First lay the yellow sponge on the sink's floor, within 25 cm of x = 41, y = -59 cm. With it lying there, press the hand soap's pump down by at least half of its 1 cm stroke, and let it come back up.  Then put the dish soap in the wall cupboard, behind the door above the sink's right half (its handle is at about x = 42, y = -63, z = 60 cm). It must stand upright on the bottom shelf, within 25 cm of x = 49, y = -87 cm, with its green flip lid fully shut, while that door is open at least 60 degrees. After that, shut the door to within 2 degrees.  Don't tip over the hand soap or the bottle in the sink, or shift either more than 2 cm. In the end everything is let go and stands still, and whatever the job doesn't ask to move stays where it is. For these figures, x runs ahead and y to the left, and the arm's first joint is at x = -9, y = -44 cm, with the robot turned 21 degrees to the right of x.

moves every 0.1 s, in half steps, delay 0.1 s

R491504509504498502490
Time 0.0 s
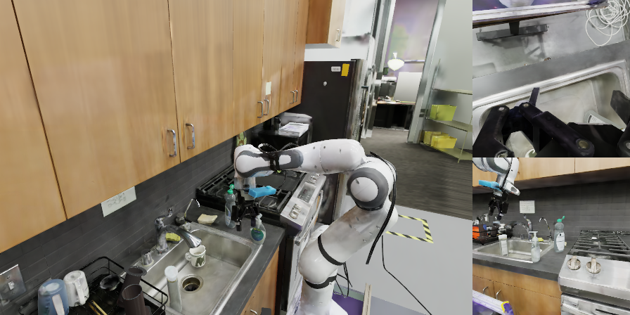C520 R514662476503593463433474430084e604581426

R483510516505496503490
R456524540513488509493
R436538561520480513500
R411554584529472518500
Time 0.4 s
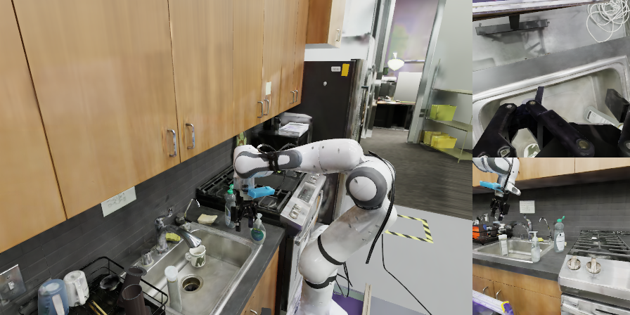C520 R508665482499595469438475426076e601580429

R393564600534468520500
R382570610539464520500
R378572612539462520500
R374574610539462520500
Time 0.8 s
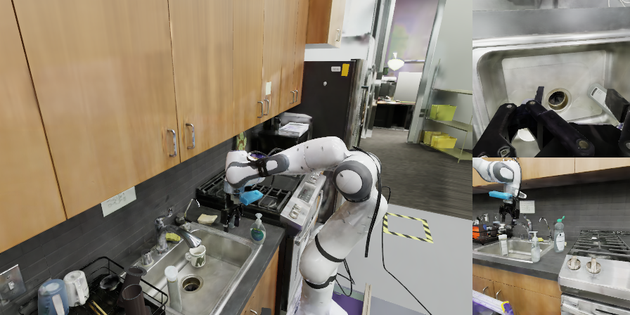C520 R494674495491598485451482415076e592578435

R371574608539464520500
R367578602539466520500
R365582594539466520500
R367586582537468519500
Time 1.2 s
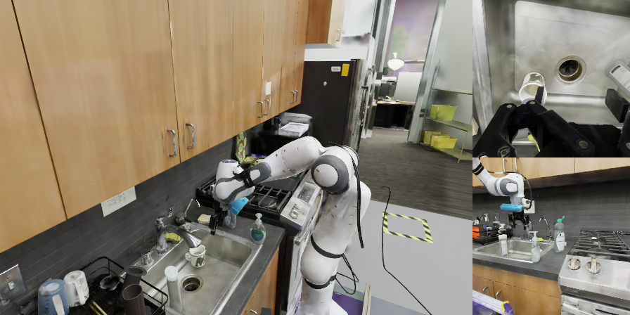C520 R476686509479598502467495406076e577577443

R365590572535470519500
R366586565531474518500
R364580562526478518500
R367564564521484520500
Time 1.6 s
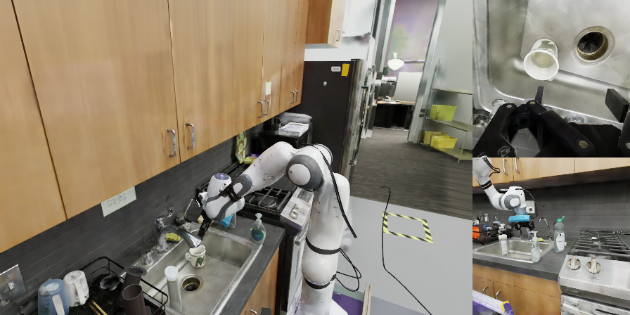C520 R459699518469594515479508402076e560580451

R369550565517486520500
R383534560511490517500
R396522561508494515500
R421512551504496513500
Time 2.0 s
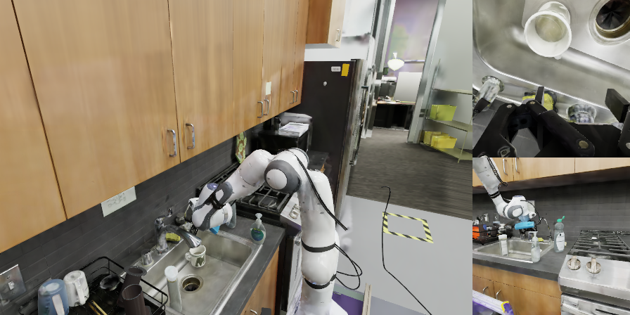C520 R443706525460590518483513402076e546585458

R440506541503496511500
R460500529503498508500
R474498520503498506500
R482496513
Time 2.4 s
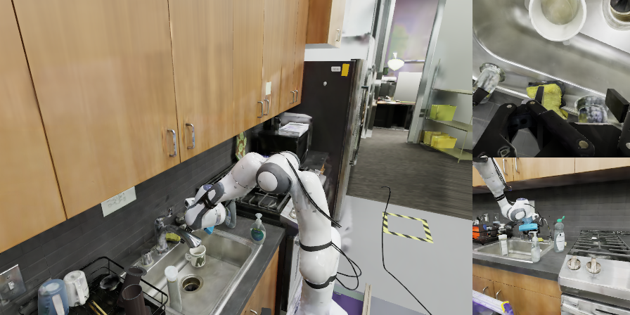C520 R437707529457588519483513402076e541589462

R486494509
R489494508
R489494508
R491496509
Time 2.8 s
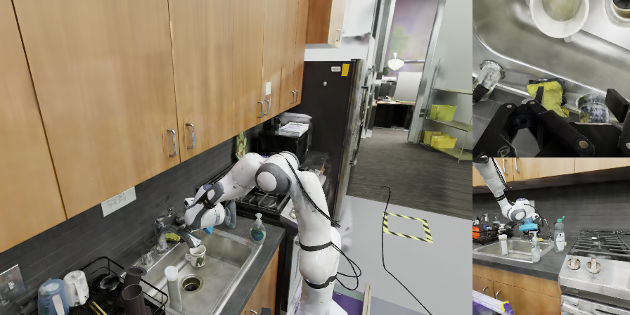C520 R436707529456588519484513402076e540589462

R495498506
R496500503
hold
hold
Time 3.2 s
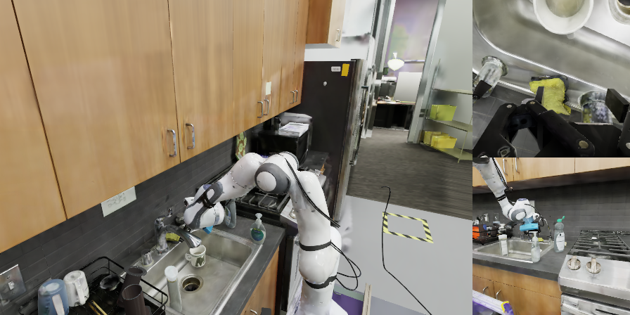C520 R435707530455587519484514402076e540589463

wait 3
R489502503502496501505
R478504504505490503505
R460512508502484501500
R446524512497480501500
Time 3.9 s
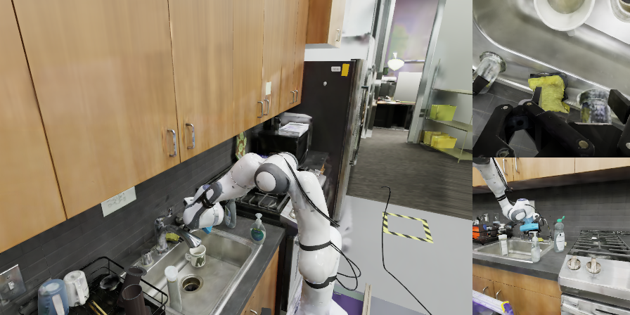C520 R433707530454587519488515402081e539591464

R448532527496482491500
R455540538493486483500
R461542545495488475500
R467542550497490471500
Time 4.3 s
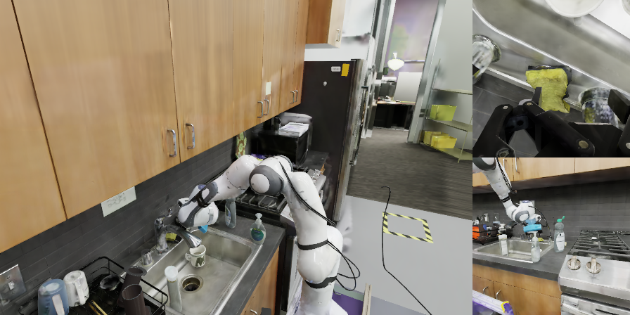C520 R427711534456589514497514401081e534596469

R469540547497492471500
R471538543497494471500
R479532532498498478500
R485526524499500484500
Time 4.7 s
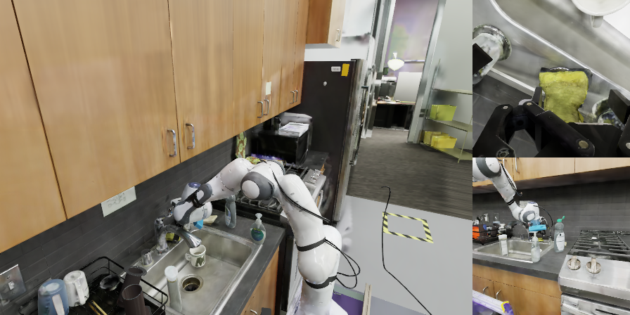C520 R422716540465593510503512401081e528602472

R494518512499502488500
R502510505501502489500
R505504503500504491500
R508500502500504491500
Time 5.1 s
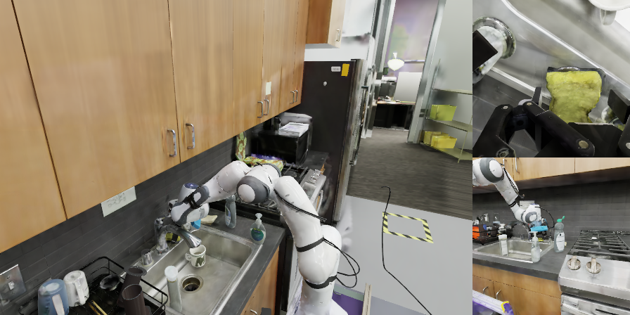C520 R420718541466594510504512401081e526605473

R509500500500504491460
R509500500500504491460
R507500499499502493460
R504500500500502496460
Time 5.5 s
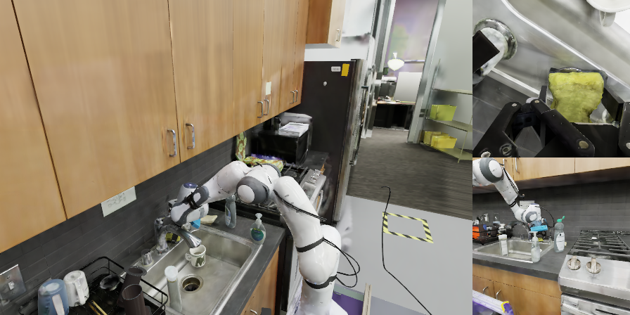C520 R421718541469594511503512401059e525605473

R504502500499502497460
R503502499501500498460
R503502499501500498460
R503502499500500500460
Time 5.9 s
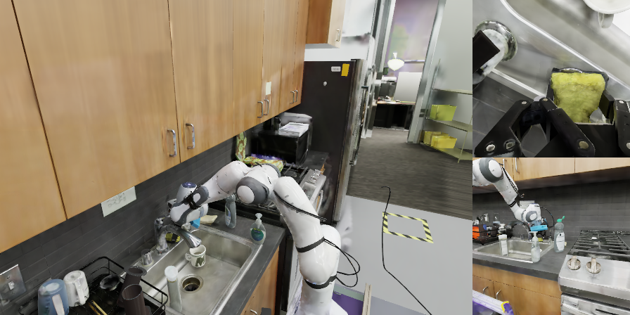C520 R421718541470595511503512401054e525605472

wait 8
R506494497498504499490
R513486493496510498490
R523484487495520502490
R533480481495528506490
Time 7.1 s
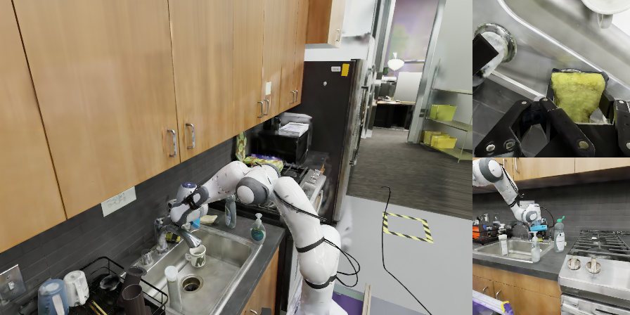C520 R422718541471595511499511401054e525604472

R542478472495534506490
R544476467495538506490
R549474462494540503490
R551470459495544502490
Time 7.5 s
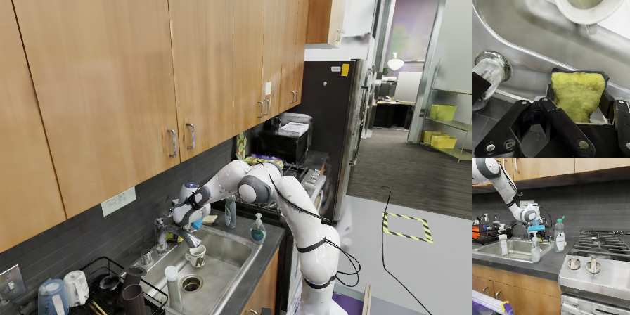C520 R427718539472595512482507402054e527601468

R564466452498536495490
R577464443501528489490
R597464436505516487490
R613466426504508484490
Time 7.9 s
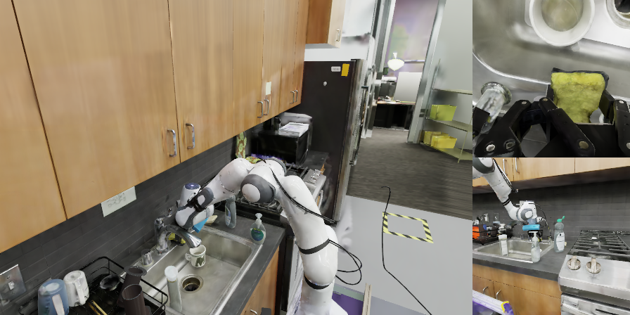C520 R435715534479596516467509406054e531596462

R635472424500502487490
R649476422497500489490
R666480420492498494490
R678482419490496497490
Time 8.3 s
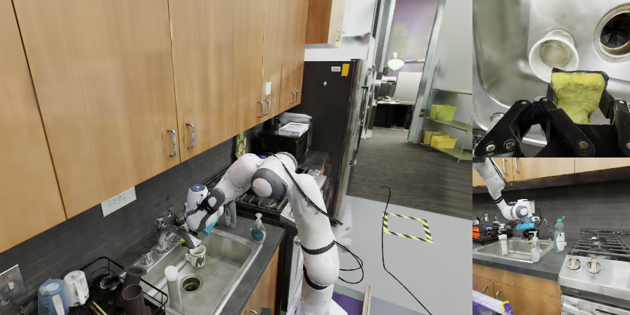C520 R457715524488598515466510407054e543587456

R675494420491494500490
R668504421492492503490
R639534433494492503490
R616558446495492504490
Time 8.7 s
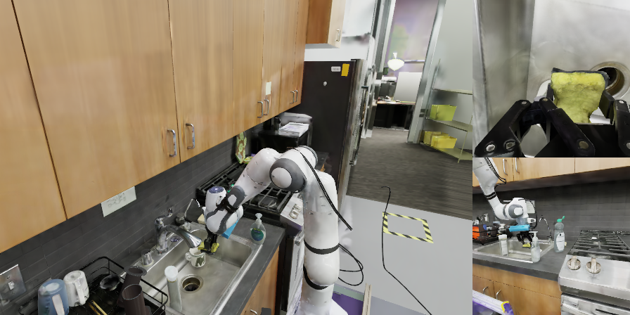C520 R481719515491599510467506406054e553581454

R578590464499492506490
R550612479501494507490
R524614492502494505490
R510612503505494503490
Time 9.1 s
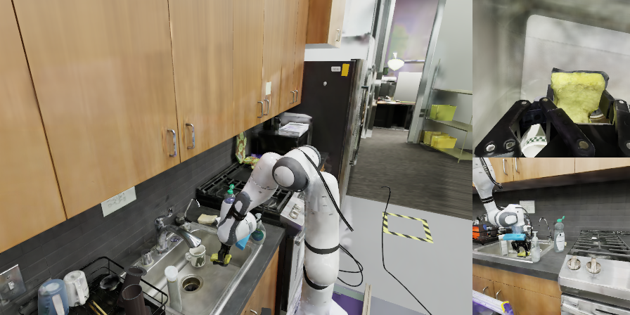C520 R490732510488599507467503406054e552582455

R499590511506496501490
R493566514506496501490
R484542517505496503490
R482526518504496505490
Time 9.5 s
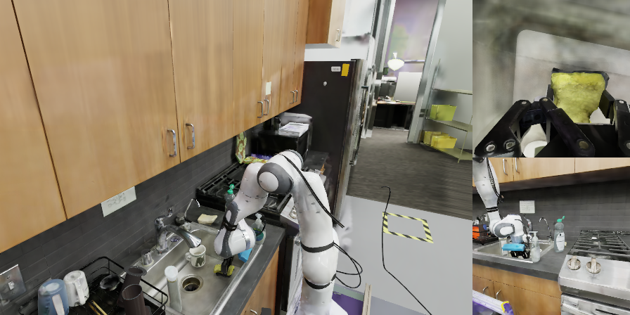C520 R492745509490599507468504405054e541588461

R483512516504496505490
R485504515504498505490
R486498513504498505490
R486496513504498505490
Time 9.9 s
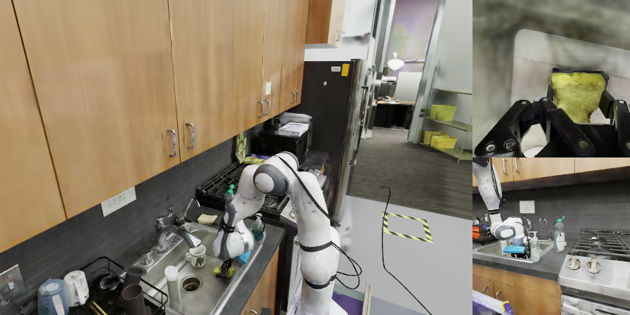C520 R491747509490599507468504405054e539590462

R487494511504496505525
R487494511504496505525
R490496511503498504525
R495498506502498501519
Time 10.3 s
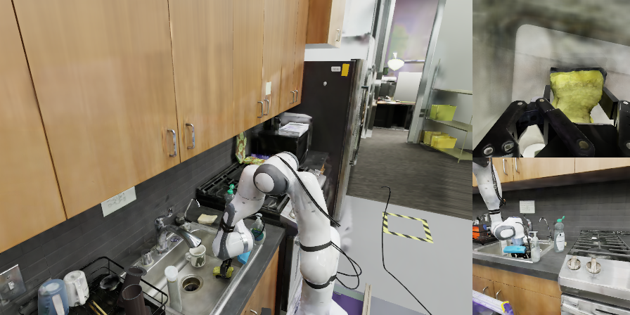C520 R490746511488599508469504405073e539590463

R496500503502500501510
hold
hold
hold
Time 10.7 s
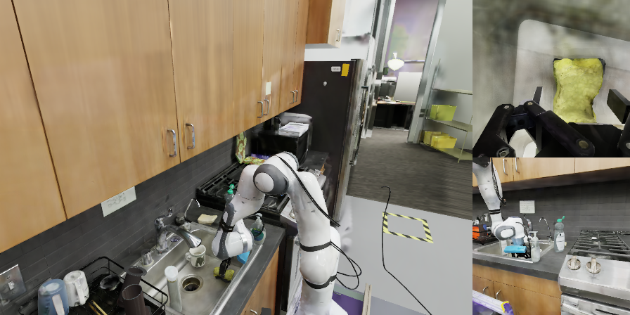C520 R490746511488599509469505405079e539590463

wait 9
R503486499
R505472498
R511436497
R515402492
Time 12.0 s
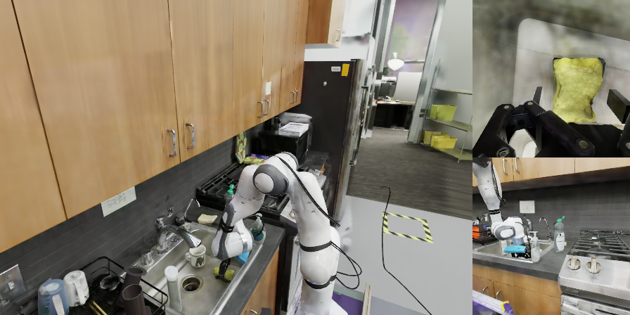C520 R489745512488599511470506405079e541588461

R528370490
R540350489494504499500
R557332498492508498500
R570324509492510498500
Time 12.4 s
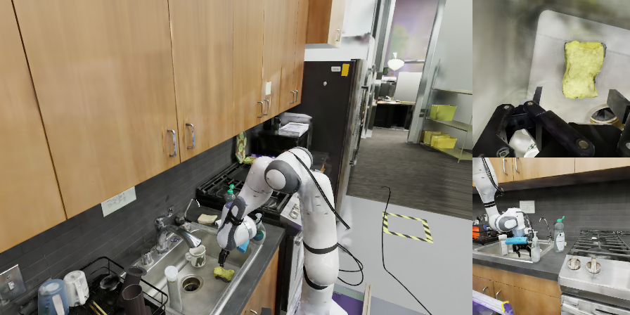C520 R490727515488599512470508405079e555582454

R579318521493510496460
R585318531496510495460
R589322545499508493460
R594324554503506490460
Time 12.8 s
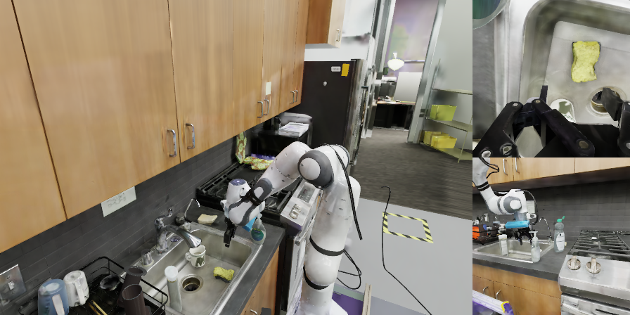C520 R498701520489599510467506406058e581577448

R608338561501508489460
R620348563500510491460
R633374561495512493460
R639394557491516495470
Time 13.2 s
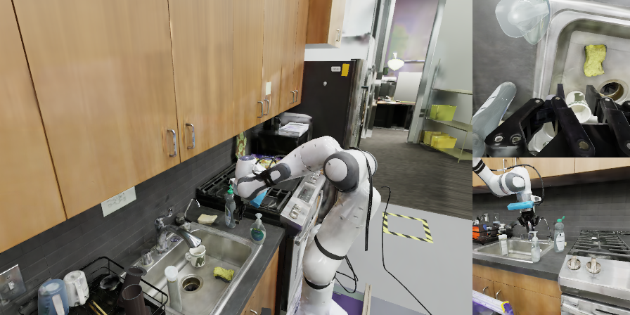C520 R511678529490599511462506408021e597578442

R631422548490516497479
R617442539489516499488
R591462525490512497500
R570474514491508495500
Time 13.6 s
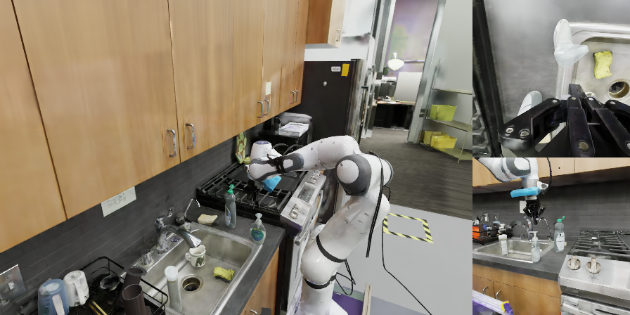C520 R526668537489599507455502411000e604580438

R547484504494504495500
R533490502494502495500
R528494499496500495500
R526494498496500495500
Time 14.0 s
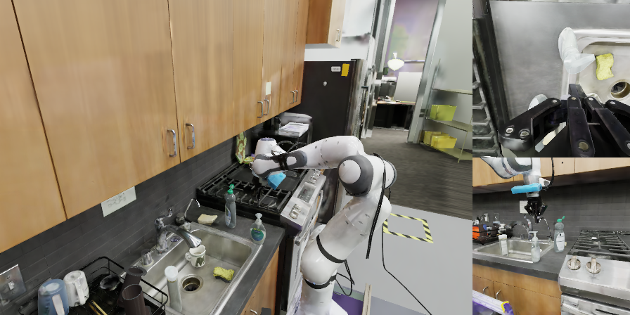C520 R529666537489599506454501411000e605581437

R526496498496500495500
R526496498496500495500
R522494500
R515494501
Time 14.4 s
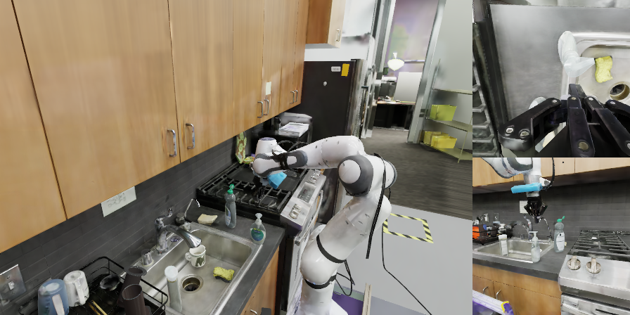C520 R531666537491599504454499411000e606581437

R509496500
hold
hold
hold
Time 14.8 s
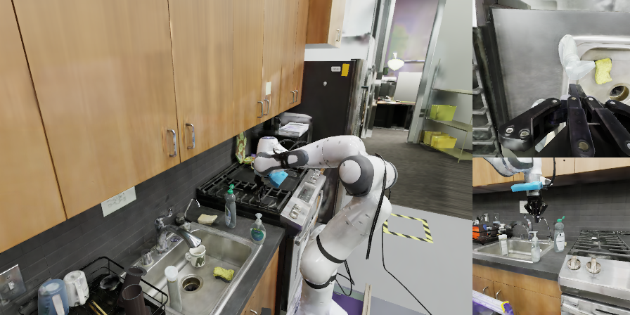C520 R532666537491600504454499411000e605581437

hold
R499514497500502496500
R499526493497502492500
R498548487495502488500
R494564486494502486500
R492568489496504487500
R489564494500504491500
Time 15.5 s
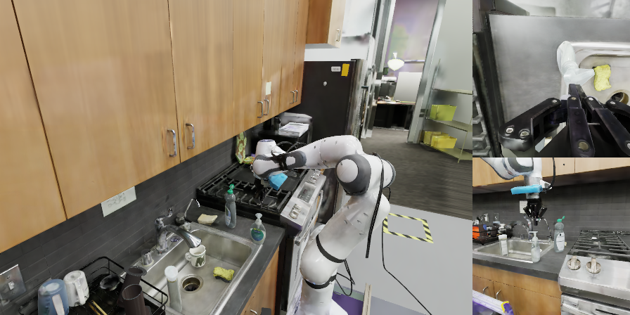C520 R533673535497600500454498411000e603580438

R488550501503504495500
R487540504505504498500
R487534504504504500500
R487530507506506501500
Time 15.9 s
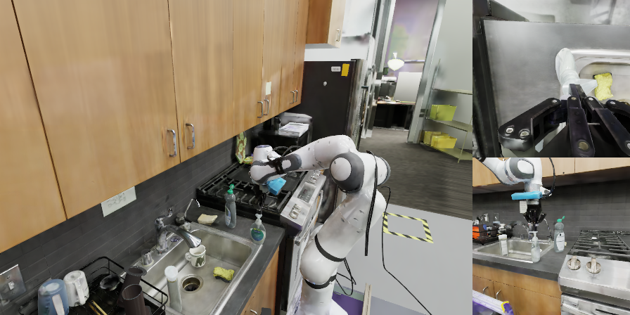C520 R533677534499600499455499411000e601579440

R488528505505506503500
R488528505504506502500
R491528504504506502500
R491528504504506502500
